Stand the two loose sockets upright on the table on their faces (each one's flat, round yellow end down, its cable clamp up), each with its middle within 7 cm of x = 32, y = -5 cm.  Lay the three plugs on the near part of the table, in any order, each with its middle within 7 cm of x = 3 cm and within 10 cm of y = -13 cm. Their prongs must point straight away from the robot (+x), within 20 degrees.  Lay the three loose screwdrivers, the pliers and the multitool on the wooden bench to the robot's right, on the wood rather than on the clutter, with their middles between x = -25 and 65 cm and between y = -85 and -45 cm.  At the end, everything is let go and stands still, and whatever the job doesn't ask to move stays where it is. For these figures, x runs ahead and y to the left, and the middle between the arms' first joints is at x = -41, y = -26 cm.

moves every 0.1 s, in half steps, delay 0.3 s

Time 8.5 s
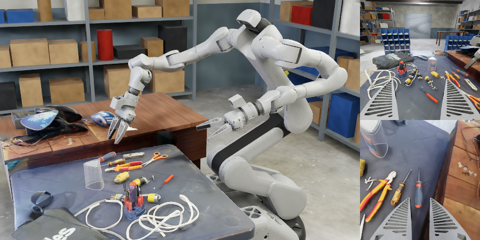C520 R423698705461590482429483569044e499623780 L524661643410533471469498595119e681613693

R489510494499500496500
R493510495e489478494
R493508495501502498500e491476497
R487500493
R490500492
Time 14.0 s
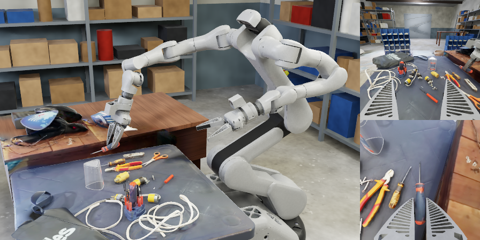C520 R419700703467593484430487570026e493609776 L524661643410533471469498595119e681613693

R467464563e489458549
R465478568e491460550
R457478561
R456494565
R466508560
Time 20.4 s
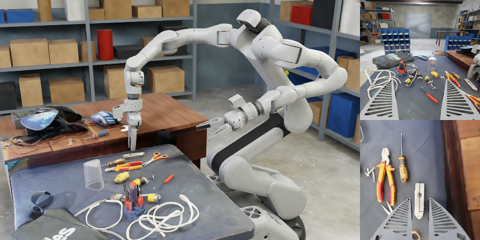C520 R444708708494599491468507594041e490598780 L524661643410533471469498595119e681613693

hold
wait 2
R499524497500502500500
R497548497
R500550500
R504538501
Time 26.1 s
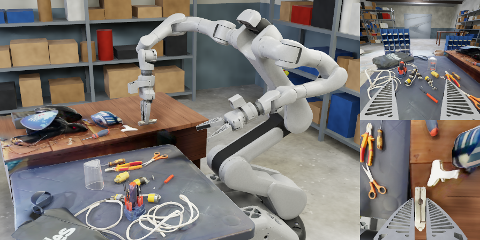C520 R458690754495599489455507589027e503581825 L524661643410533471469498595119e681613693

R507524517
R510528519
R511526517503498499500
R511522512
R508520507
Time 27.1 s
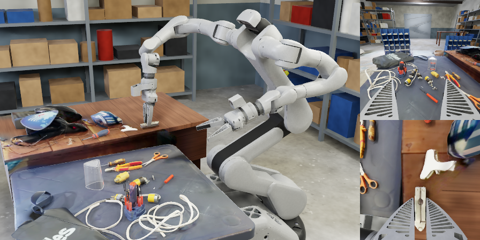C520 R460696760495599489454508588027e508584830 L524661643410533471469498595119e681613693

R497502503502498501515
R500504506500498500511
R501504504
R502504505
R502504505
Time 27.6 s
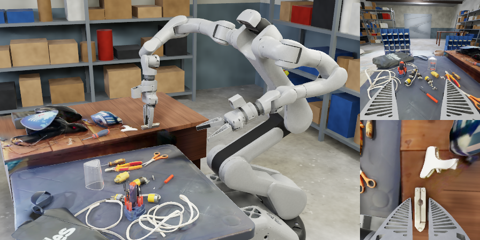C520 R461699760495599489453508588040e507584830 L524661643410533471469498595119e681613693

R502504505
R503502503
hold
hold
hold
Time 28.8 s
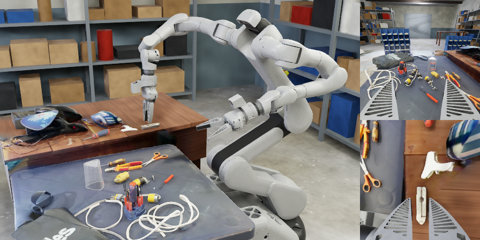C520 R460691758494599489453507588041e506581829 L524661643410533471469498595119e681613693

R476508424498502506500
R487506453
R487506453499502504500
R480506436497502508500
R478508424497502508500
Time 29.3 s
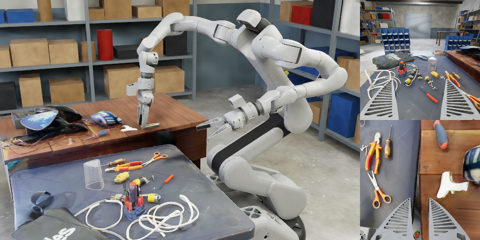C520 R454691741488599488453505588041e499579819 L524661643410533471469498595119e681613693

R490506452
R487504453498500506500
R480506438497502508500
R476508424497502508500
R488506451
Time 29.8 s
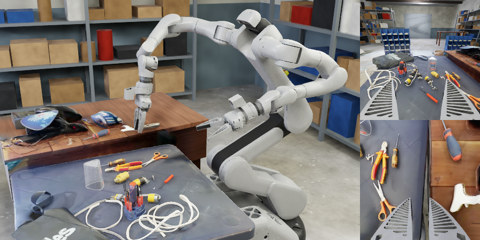C520 R450693729484598487454504589041e494580810 L524661643410533471469498595119e681613693

R490506452499502504500
R482508436498502506500e487498448
R481510423497502508500e486502438
R487504453
R489510454499500504500
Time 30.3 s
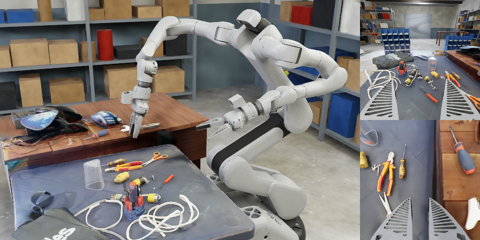C520 R445695715478597487455502589041e491582800 L524661643410533471469498595119e681613693

R479516439496502505500
R482520432496502505500
R490514452
R491518465499500504500
R489524471
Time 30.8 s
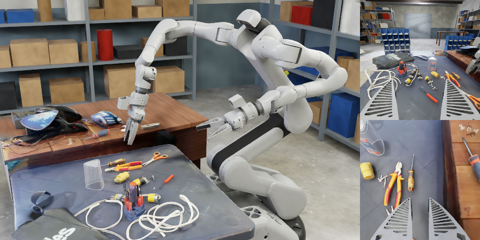C520 R440698702473595486456501590041e489584788 L524661643410533471469498595119e681613693

R490524475
R491518478
R494514481
R497512484497500501500
R498510487
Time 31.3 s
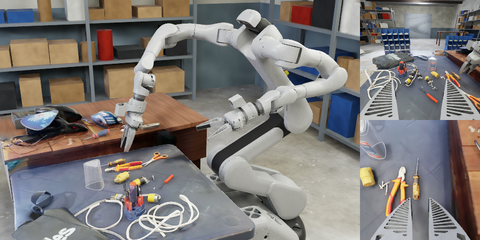C520 R436704696471595485456500590041e489589781 L524661643410533471469498595119e681613693

R496506486e500498487
R495504485e501498485
R494502487
R496504488499502502500
R501506492
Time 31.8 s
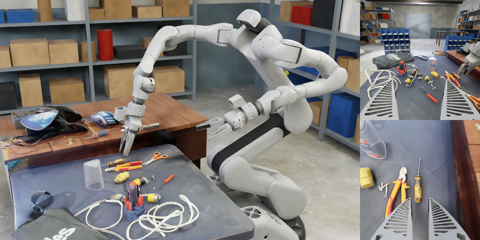C520 R435707693470594485455500590041e489591778 L524661643410533471469498595119e681613693

R500502494
hold
hold
hold
hold
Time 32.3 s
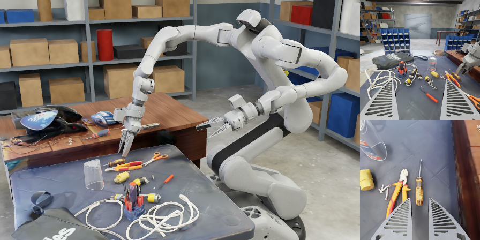C520 R434708692469594485456500590041e489592775 L524661643410533471469498595119e681613693

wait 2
R494520494498504499500
R488542487498506499500
R492542487
R497530490
R497520497
R498516499
R497512501
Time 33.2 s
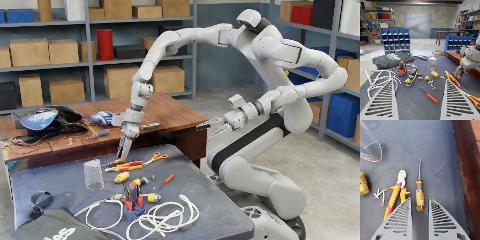C520 R432714690469594485459501591041e491596772 L524661643410533471469498595119e681613693

R499510502
R499508504502500501495
R501506504502500501495
R501502504502498501492
R499502504500498500492
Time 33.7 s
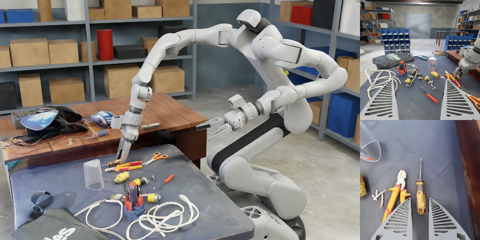C520 R431716689469594485459502591040e491599770 L524661643410533471469498595119e681613693

R499502504500498500492
R499502504502500501492
R501500503502500501492
R502500501500500500492
R502500501500500500492
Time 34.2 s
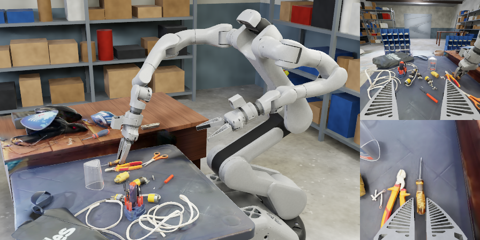C520 R431717689469594485459501591025e491599770 L524661643410533471469498595119e681613693

R500500500500500500495
R500500500500500500495
R500484500500500500506
R500468500
R498438499
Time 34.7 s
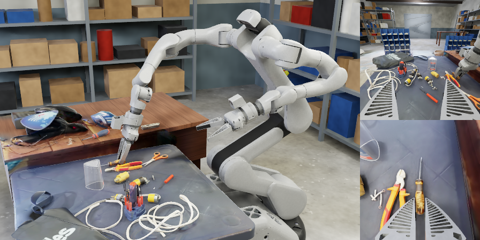C520 R431717689469594485459501591021e491598770 L524661643410533471469498595119e681613693

R497416497
R494440494e495480515
R491474495e500502506
R499500502
hold
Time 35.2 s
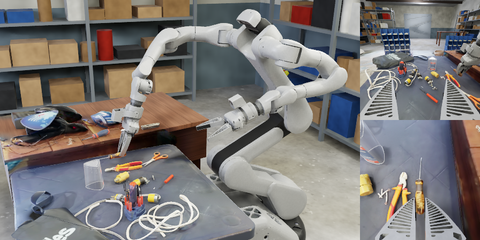C520 R432706690469594486459501591021e490593773 L524661643410533471469498595119e681613693

R497496497
R497496497
hold
hold
hold
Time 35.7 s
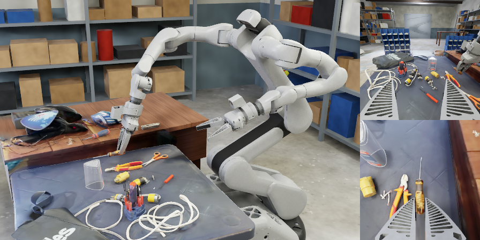C520 R432705690469594485459501591021e490593774 L524661643410533471469498595119e681613693

R496468505500496500500
R494438511500494500500
R474416531499492502500
R463416550500490500500
R457438561500490500500
R456460565500490500500
R461474562500492500500
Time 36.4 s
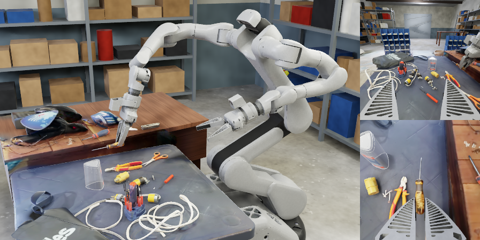C520 R430694694470594484455501589021e489587778 L524661643410533471469498595119e681613693

R461480562500492500500e502502537
R462486565500490500500e502508535
R468498565501492498500
R469500563501492498500
R465498562498492499500
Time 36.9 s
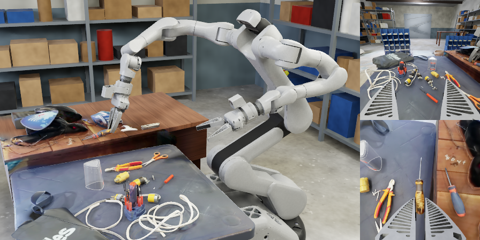C520 R419685709471594481446500584021e489582787 L524661643410533471469498595119e681613693

R464498566500492500500
R464498566500492500500
R463498563500492500500
R463500561500492500500
R464504559498492499500e502516507
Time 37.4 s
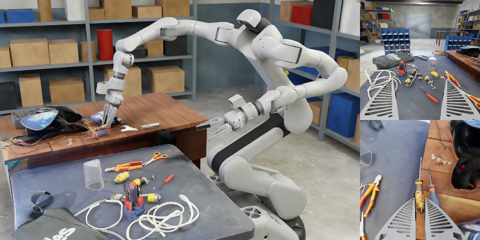C520 R410685725473594479439500579021e489583793 L524661643410533471469498595119e681613693

R461510561498492499500e501522504
R477518551
R480526539500496500500
R481528529
R484530526500496500500
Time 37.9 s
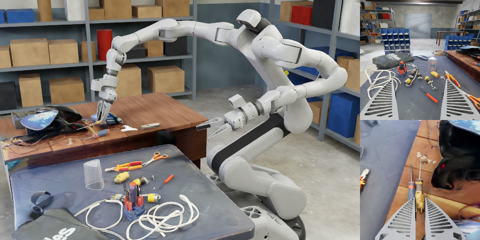C520 R401686740475594477433501574021e490585795 L524661643410533471469498595119e681613693

R492518512
R499520504
R499522502500496500500
R501524503
R500520500
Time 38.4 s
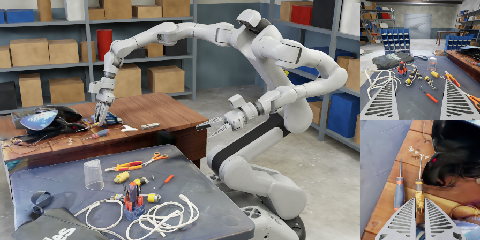C520 R397691747475594476431500573021e490589794 L524661643410533471469498595119e681613693

R500516500
R500510500
R502510501
R502512501
R502514501
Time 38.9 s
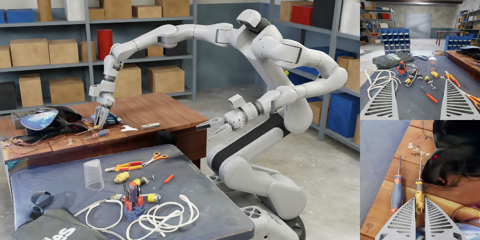C520 R397695747475594476431500572021e490592793 L524661643410533471469498595119e681613693

R500514500
R500508500
R500504500500498500516
R500502500500498500516
R502502501500500500510
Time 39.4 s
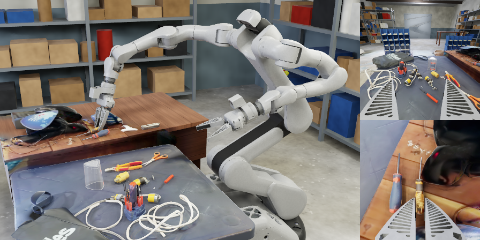C520 R397698747475594476431500572021e490593793 L524661643410533471469498595119e681613693

hold
hold
hold
hold
hold
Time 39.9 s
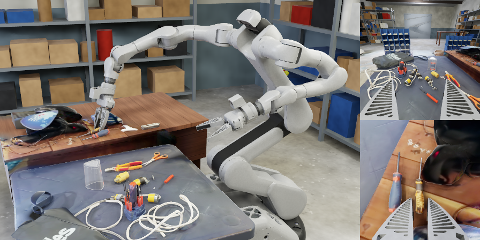C520 R397698747475594476430500572035e490593793 L524661643410533471469498595119e681613693

hold
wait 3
R501466498
R501432496
R513440475
R528466452
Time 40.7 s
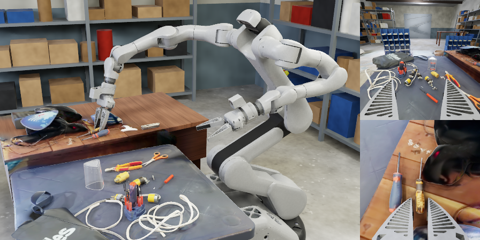C520 R397697747476594475430500572035e490592793 L524661643410533471469498595119e681613693

R538480435
R524488462
R524494462
R531498448
R541498434e498516487
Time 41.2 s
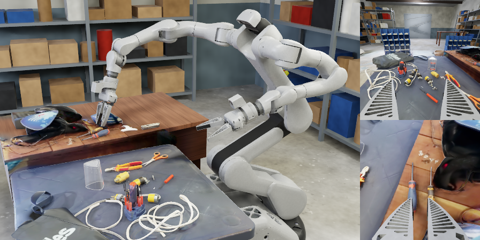C520 R402688738475594476430500572035e490586795 L524661643410533471469498595119e681613693

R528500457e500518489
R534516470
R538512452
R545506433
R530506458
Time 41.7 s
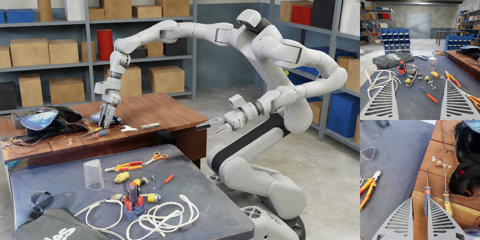C520 R408686726475594475430500572035e490587793 L524661643410533471469498595119e681613693

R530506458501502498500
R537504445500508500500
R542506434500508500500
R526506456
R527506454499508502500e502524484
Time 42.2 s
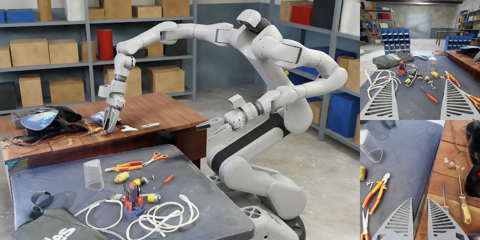C520 R416687714474594476432500574035e489588790 L524661643410533471469498595119e681613693

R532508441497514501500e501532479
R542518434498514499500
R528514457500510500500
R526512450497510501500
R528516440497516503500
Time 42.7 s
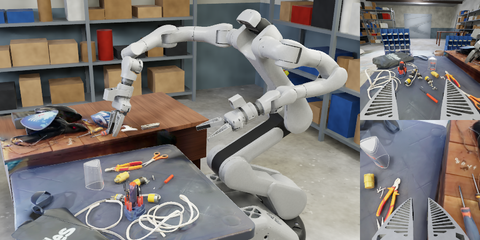C520 R423688701471593479440499580035e489592785 L524661643410533471469498595119e681613693

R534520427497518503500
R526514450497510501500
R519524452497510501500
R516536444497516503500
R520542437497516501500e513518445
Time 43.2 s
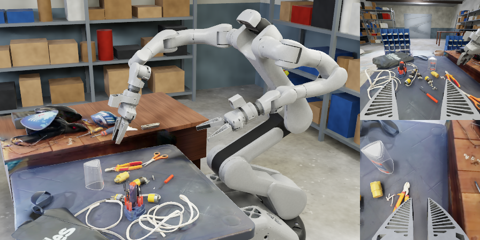C520 R429691688466592482451499587035e490597777 L524661643410533471469498595119e681613693

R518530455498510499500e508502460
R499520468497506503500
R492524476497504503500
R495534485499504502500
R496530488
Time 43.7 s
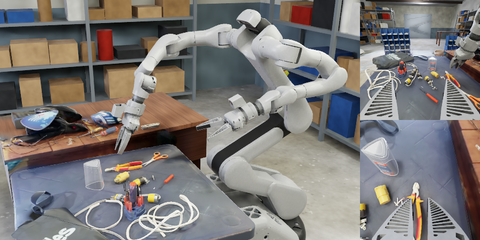C520 R431699678463591484461500592035e492601767 L524661643410533471469498595119e681613693

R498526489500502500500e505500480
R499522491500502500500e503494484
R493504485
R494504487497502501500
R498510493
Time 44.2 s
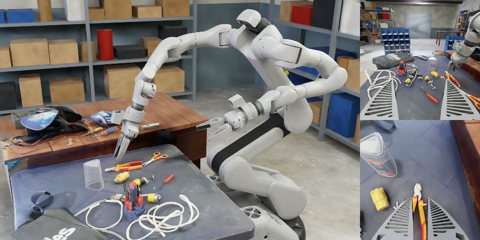C520 R430706675461591486464500593035e494604762 L524661643410533471469498595119e681613693

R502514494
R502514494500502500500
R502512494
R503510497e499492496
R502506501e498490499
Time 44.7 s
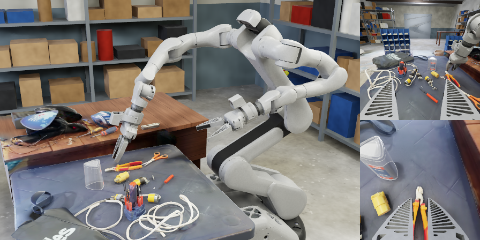C520 R428707673460591485466501594035e495604760 L524661643410533471469498595119e681613693

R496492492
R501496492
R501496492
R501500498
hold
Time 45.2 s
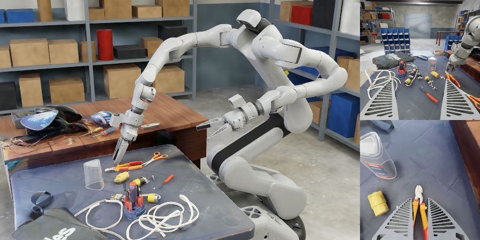C520 R429708673460591486467500594035e495604759 L524661643410533471469498595119e681613693

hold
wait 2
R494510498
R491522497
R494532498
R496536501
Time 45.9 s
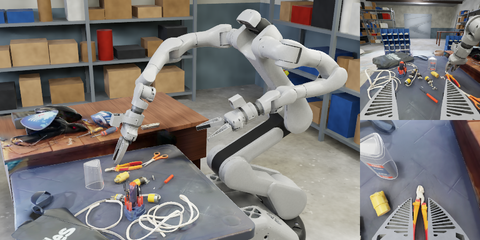C520 R428708673460590485467501594035e496604758 L524661643410533471469498595119e681613693

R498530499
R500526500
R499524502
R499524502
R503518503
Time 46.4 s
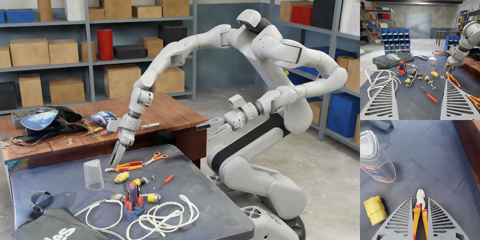C520 R425713671460590485467501594035e499608753 L524661643410533471469498595119e681613693

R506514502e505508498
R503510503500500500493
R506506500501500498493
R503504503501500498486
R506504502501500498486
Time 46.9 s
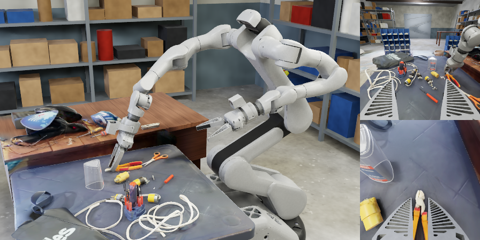C520 R424716671459590485467501594034e502611750 L524661643410533471469498595119e681613693

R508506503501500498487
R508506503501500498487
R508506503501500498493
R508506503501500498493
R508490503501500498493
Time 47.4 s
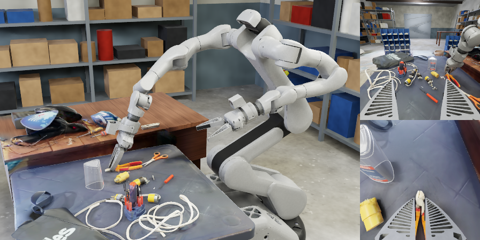C520 R424716671459590485467501594022e502611750 L524661643410533471469498595119e681613693

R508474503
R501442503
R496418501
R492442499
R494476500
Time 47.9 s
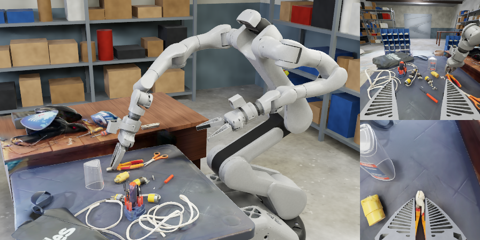C520 R426714671461591485466500594022e500608752 L524661643410533471469498595119e681613693

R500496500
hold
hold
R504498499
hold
